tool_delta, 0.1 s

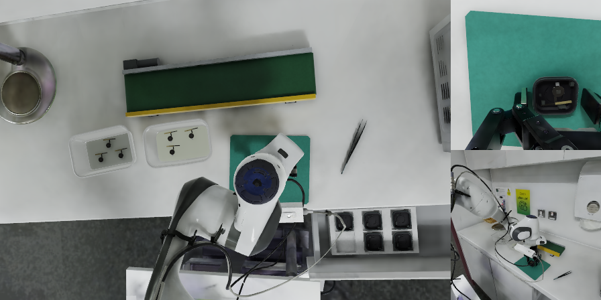R -45 900 -60, 1 100 -1, -100 1 -5, 65. Camera 917, -17 99 -1, 99 17 0

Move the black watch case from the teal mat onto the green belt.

R501500498500500499499
